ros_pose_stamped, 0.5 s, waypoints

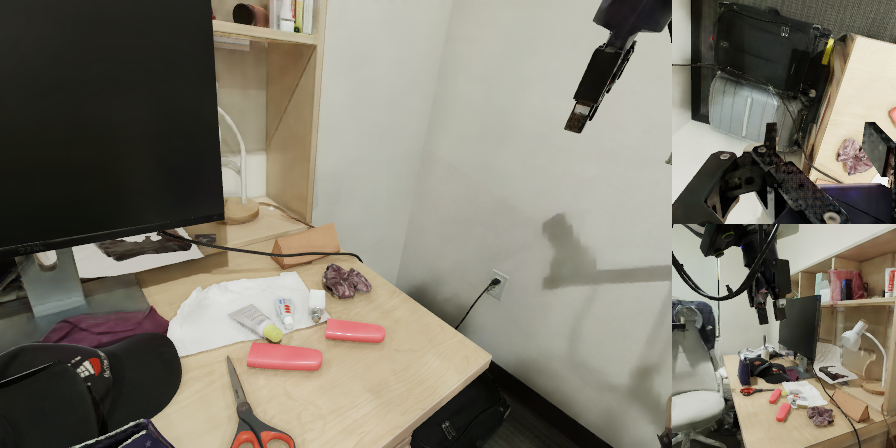R 399 -199 397, 11 -18 -98, -3 98 -19, 66. Camera 314 406 440, 59 -68 -43, -73 -68 9
pose: {position: {x: 0.3986, y: -0.1985, z: 0.3972}, orientation: {x: -0.021, y: 0.994, z: -0.093, w: 0.054}}
gripper: {position: 0.0657}

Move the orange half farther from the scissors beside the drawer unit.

pose: {position: {x: 0.4936, y: -0.0866, z: 0.2325}, orientation: {x: -0.194, y: 0.980, z: -0.045, w: 0.028}}
gripper: {position: 0.0618}
